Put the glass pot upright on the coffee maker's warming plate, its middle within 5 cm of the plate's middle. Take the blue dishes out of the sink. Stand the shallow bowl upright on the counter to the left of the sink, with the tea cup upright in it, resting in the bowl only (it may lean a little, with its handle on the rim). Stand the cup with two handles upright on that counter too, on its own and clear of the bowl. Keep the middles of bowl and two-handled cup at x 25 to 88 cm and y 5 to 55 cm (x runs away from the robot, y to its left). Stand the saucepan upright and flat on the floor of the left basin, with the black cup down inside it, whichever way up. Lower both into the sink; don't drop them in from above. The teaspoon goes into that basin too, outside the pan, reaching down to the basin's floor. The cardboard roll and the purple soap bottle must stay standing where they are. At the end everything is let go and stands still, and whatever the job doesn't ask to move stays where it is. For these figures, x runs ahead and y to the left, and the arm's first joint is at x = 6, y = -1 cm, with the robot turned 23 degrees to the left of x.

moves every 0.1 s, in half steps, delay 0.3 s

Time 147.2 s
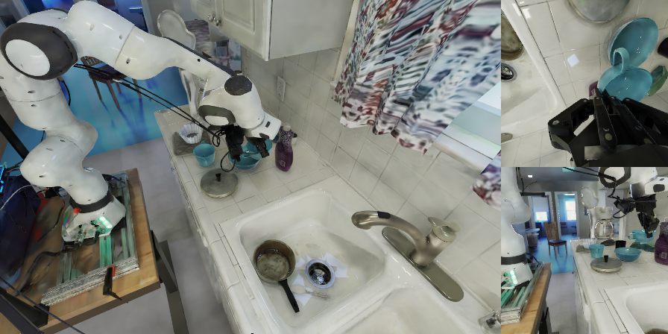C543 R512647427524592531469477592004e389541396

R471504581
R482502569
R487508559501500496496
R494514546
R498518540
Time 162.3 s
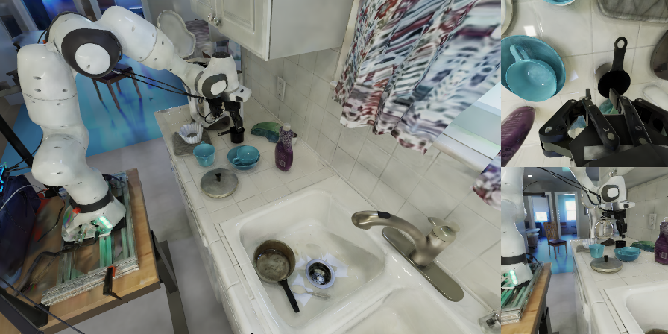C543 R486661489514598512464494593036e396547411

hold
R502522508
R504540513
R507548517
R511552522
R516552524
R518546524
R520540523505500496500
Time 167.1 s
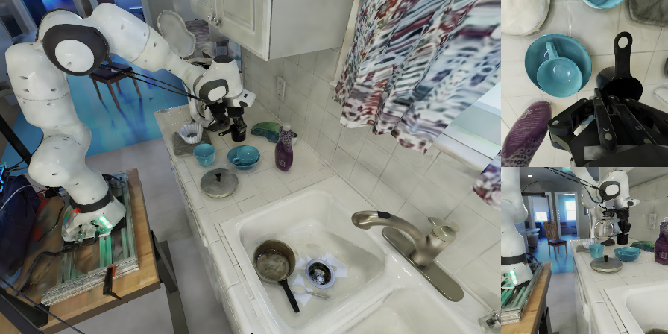C543 R490658473515598514458494590004e392544406

R488464422499484503496
R493468420499482503496
R499470410499480504496
R493472427499484504496
R497476425501484504496
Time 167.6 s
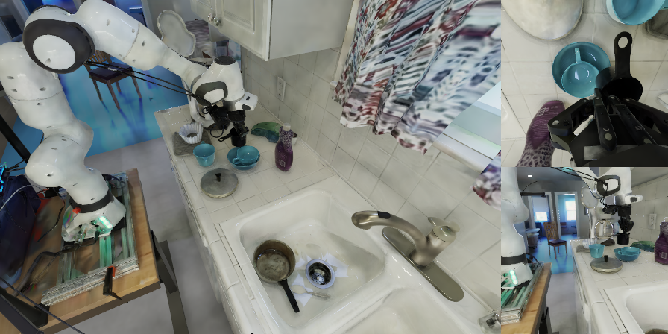C543 R493655460514598514451494587004e388541403

R502478426501482504496
R507478418501480504496
R502478434501484504496
R507478435503484503496
R512480438503482503496
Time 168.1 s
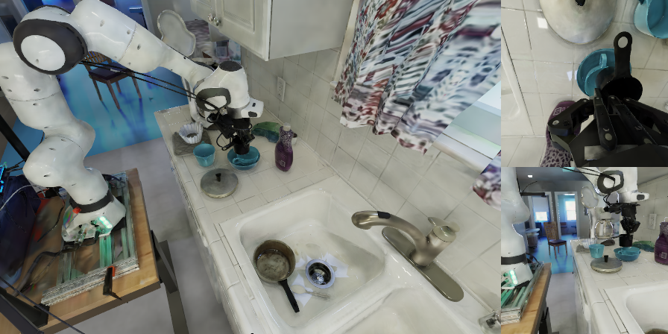C543 R497655445512598514444495583004e388541400

R519480429504478505496
R516482445504482505496
R522486445506482504496
R526490443506480504496
R531492433506478504496
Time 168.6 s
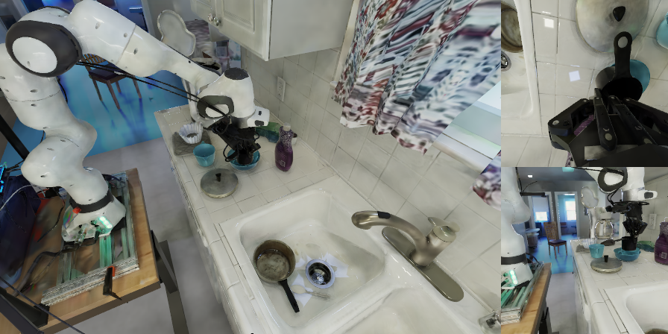C543 R502655430511598514438496579004e389541397

R524490450506482504496
R525490448508482504496
R527492445508480504496
R532492435508478504496
R526488450508482504496
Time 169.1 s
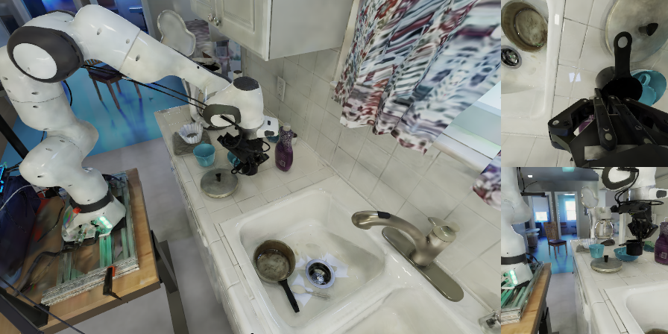C543 R507657417510599514432496573004e393543394

R528490449508482504496
R529490447508480504496
R535492438508478504496
R527490454508482504496
R530494449507482502496
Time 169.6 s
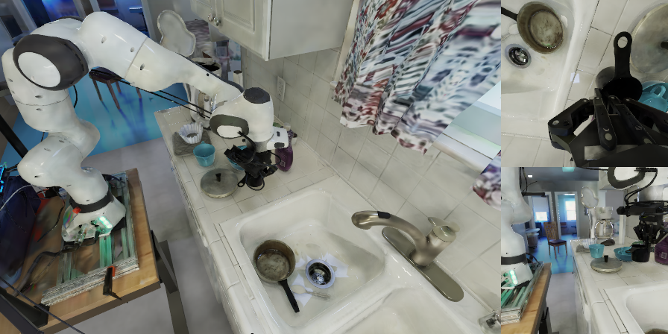C543 R513659404508599515426496567004e399546391

R531496446507480502496
R536498436507478502496
R528492451508482504496
R529498447507482502496
R533502445507480502496
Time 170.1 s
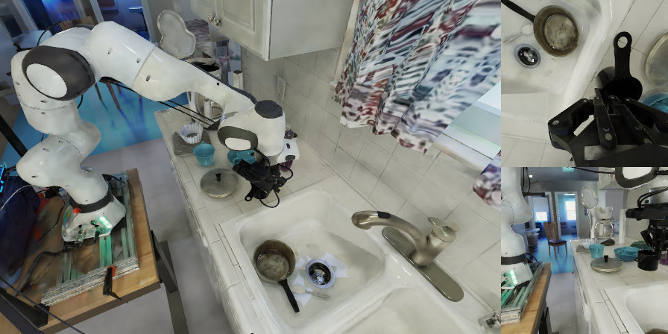C543 R519662392506599515421496561004e405550387

R536508436507478502496
R528502451507482502496
R530512450507482502496
R530520450505480503496
R533528445505478503496
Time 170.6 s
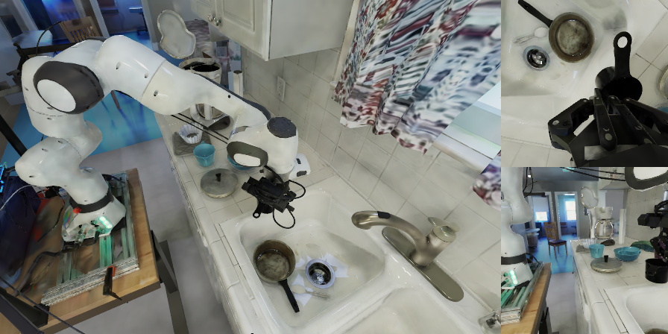C543 R524667379505599516417495555004e411555382

R526518458505482503496
R526528462506482500496
R523538467506482500496
R524548465506480500496
R521534474504482501496
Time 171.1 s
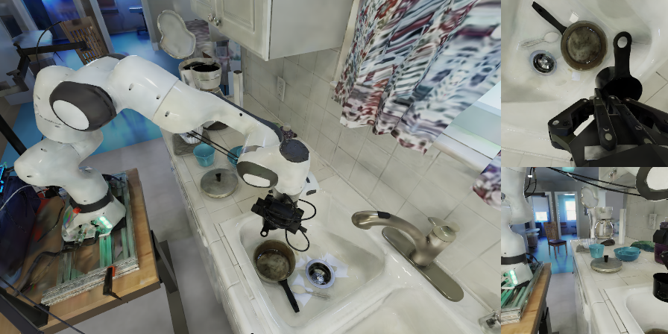C543 R529675369503599517413494549004e418563377

R522542478504484501496
R522548484506482498496
R521556487506482498496
R519540488505486496496
R522536489505488496496
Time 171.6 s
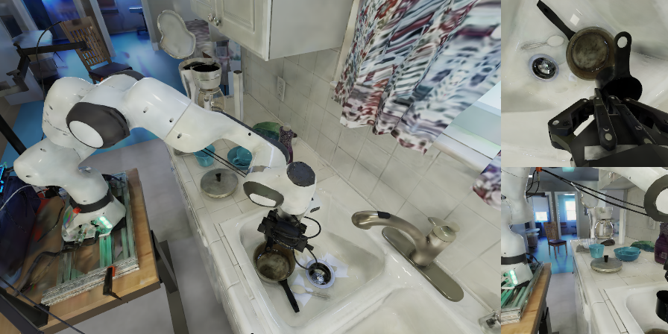C543 R530688364500599517410493542004e424572374

R520528491504488494496
R521522493504488494496
R520518496504488494496
R518512496504490494496
R518498496504492494496
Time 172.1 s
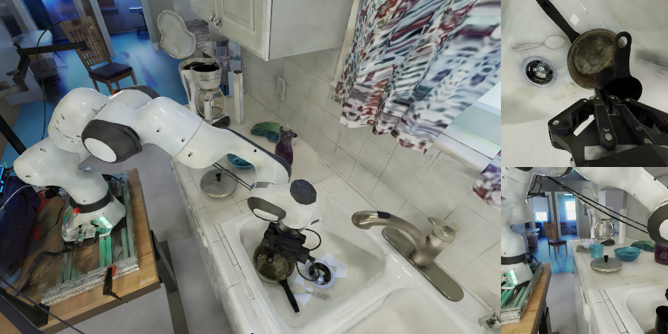C543 R531700363498598518407492537004e428579372

R516494499504492494496
R516490499504492494496
R515492500504494494496
R515494500505494496496
R515496500505494496496
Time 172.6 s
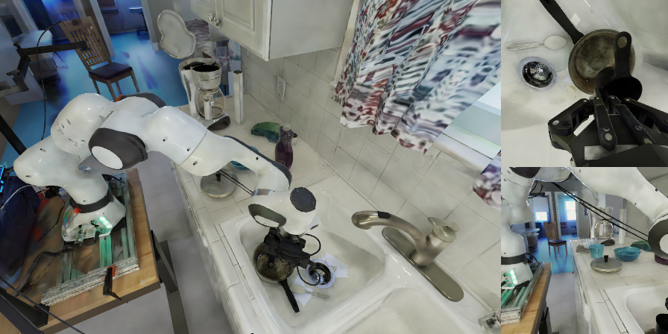C543 R532705362498598517407492535004e430583371

R515494500505494496496
R515488500504494494496
R515482500504494494496
R513476500504494494496
R513474500504494494496
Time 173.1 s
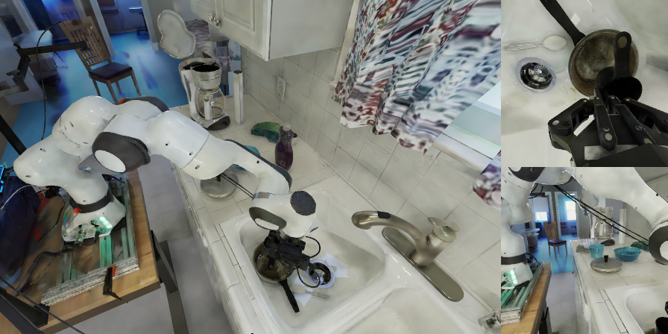C543 R532708362497598518406491534004e431585371

R513474500504494494496
R513474500505494496496
R509476503505496496496
R504482505
R498488507
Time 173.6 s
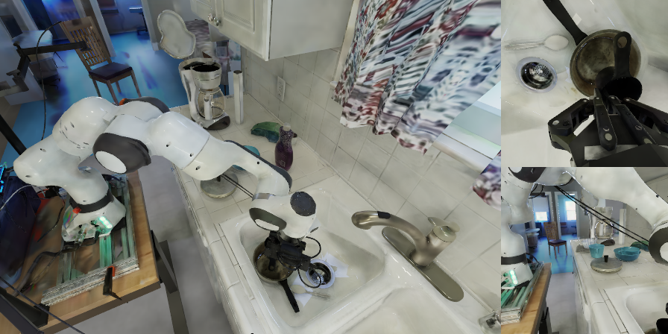C543 R533708361499598517406493533004e431586371

R494492508
R492494507
R492494507
R493494504
R495496504
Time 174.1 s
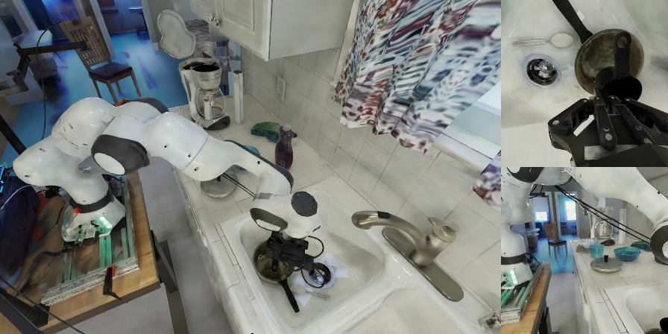C543 R534706361500598519405494531004e431585370

R494498502
R496500501
R496502499
R496502499
hold
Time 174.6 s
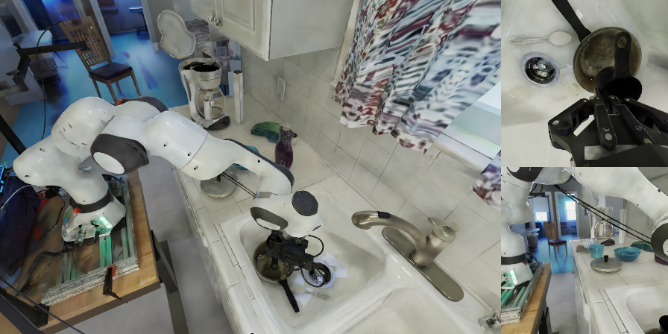C543 R534705362499598520405493531004e430585370

hold
hold
hold
hold
hold
hold
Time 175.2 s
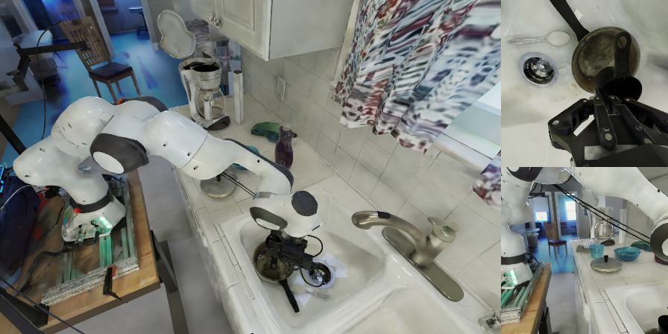C543 R533706362499598520405492531004e430585370

R503522495
R503544495
R504562494
R509574495
R513574496
R518566496
R522556495
R525546494
R527540493
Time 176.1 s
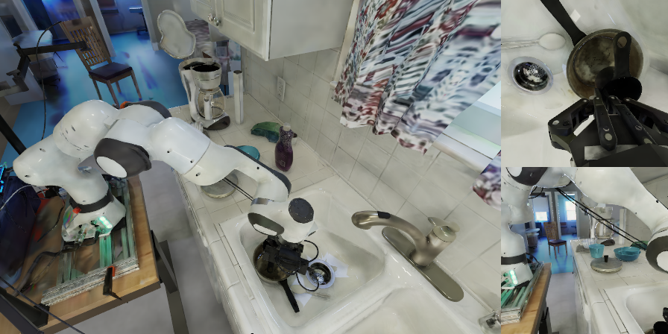C543 R530715362497598520405491531004e432588370

R527534493
R525534494
R525536494
R526536496
R526532496
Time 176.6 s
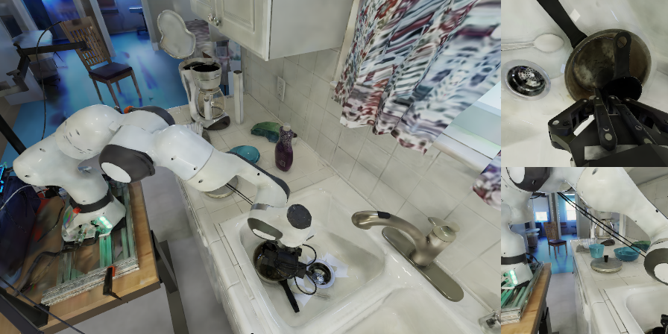C543 R530719362497598520405491531004e433592369

R526526496
R524522497
R524518497
R522516497
R516512499
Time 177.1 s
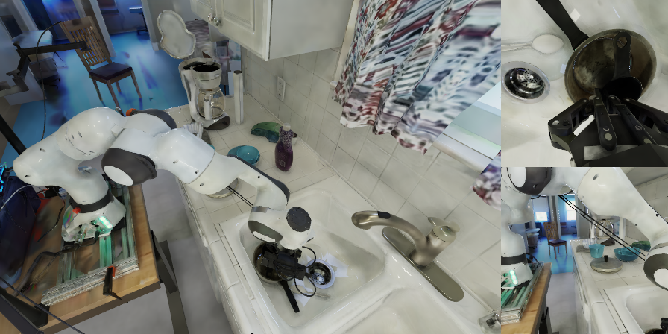C543 R531722362498598520405491531004e433594369

R510506499
R503502497
hold
R497500497
R495500497
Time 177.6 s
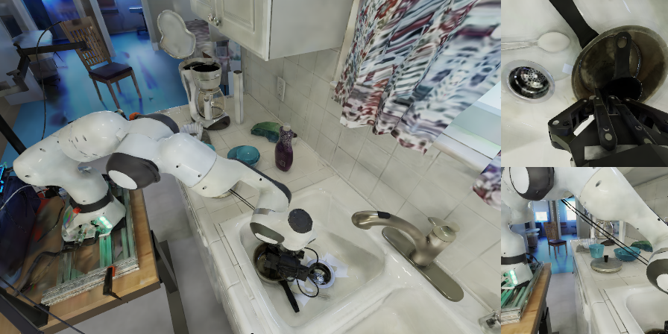C543 R534724362500598520405493531004e434597369

R495500497
R495500497
R495500497
R495500497
R495500497
R495500497
R496500499
R496500499
R496500499
R496500499
hold
R496500499500500500524
R496500499500500500524
R496500501500500500522
R504496505500502500514
R506492506502502499506
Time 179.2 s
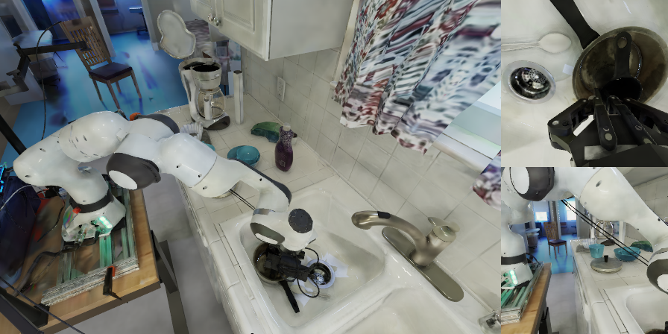C543 R533724361499598519405493531014e434597369

R506492506
R506492506
R506492504
R506492504
R504494505
R504498505
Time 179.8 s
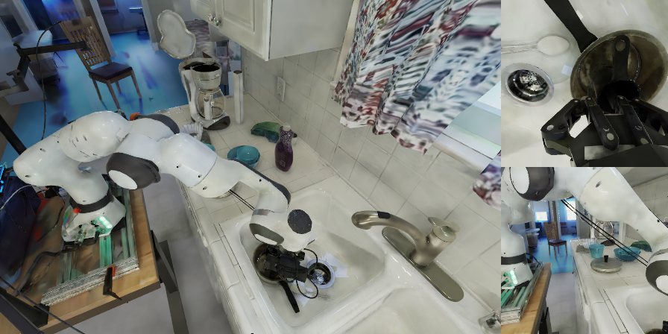C543 R533724361499598519405493531028e434597369

R501500504
R499468498
R499436490
R498396488501500502540
R490368488501500502540
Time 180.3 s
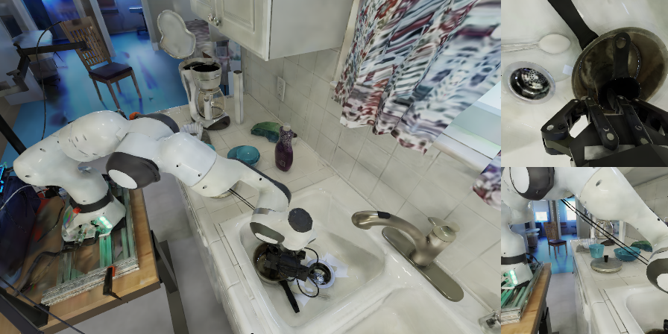C543 R534723361499598519405493532028e434595369

R483352493501500504540
R474350498504498505540
R470354503504498505536
R469360508504500505528
R471376514504500505520
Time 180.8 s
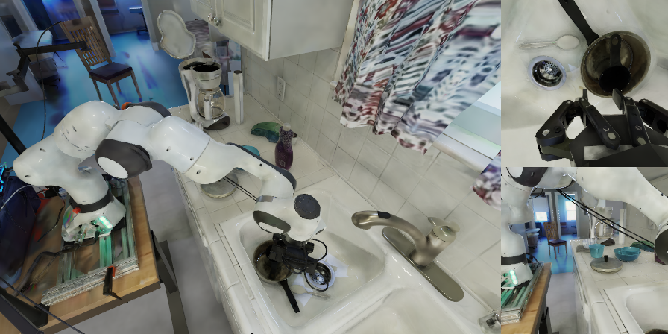C543 R537701359501598518405495532055e430585370

R472390517504500505512
R474416517
R475438514
R478466509
R479486507
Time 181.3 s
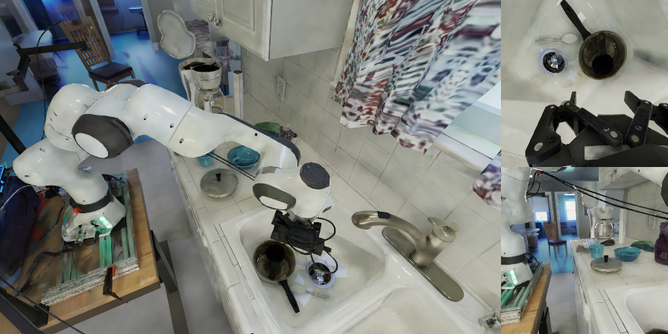C543 R536677360501598518405495532083e425574372

R480500504
R482504504
R482502504
R484500503
R486498502
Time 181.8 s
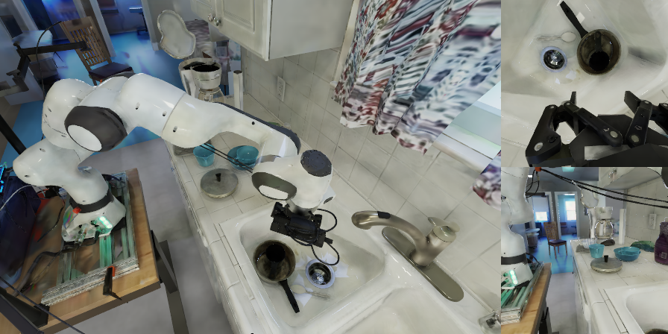C543 R535672361501598518405495532083e423571372

R490498501
R494496502
hold
hold
hold
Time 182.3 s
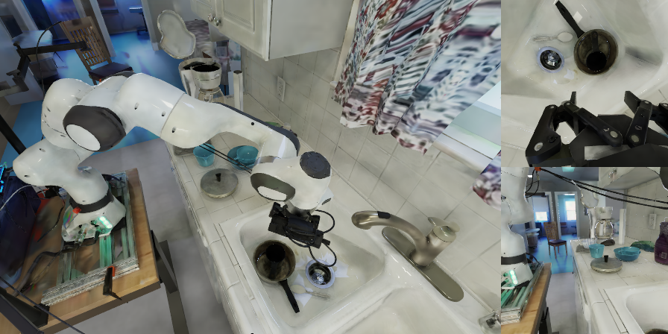C543 R534672361499598520406493532083e422570372

hold
hold
hold
hold
hold
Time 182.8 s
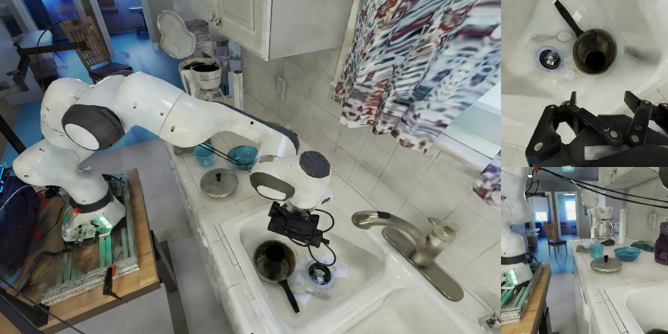C543 R533672362499598520405493532083e422570372

hold
hold
hold
hold
hold
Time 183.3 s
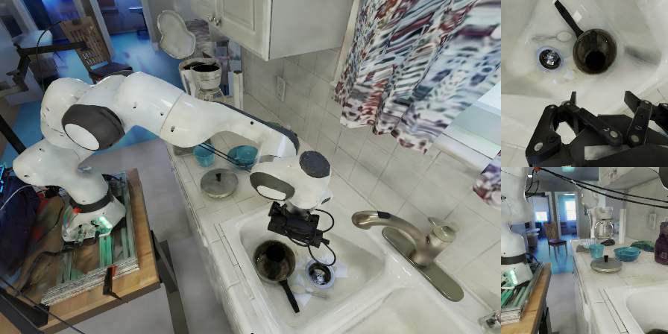C543 R533672362499598520405493532083e422570372

hold
hold
hold
hold
hold
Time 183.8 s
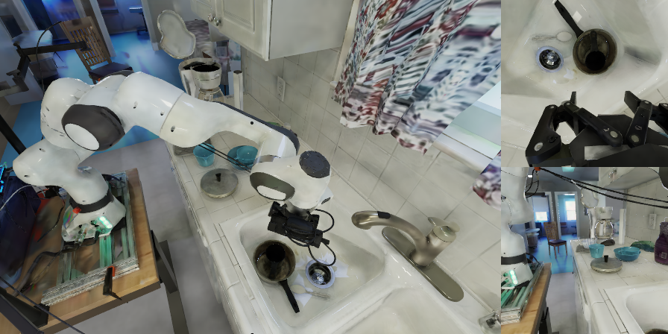C543 R533672362499598520405493532083e422570372

done
